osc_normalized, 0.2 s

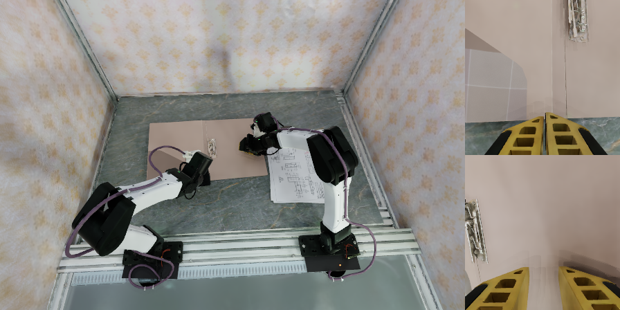R 398 -37 22, 26 56 -78, 0 -81 -58, 24. L 271 147 49, 56 -8 -82, 6 -99 13, 0. Camera -185 46 914, 53 -3 -85, -5 -100 1

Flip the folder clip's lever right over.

[0.000, 0.000, 0.000, 0.000, 0.000, 0.000, 0.49, 0.040, -0.090, -0.026, 0.063, -0.028, -0.040, 1.00]
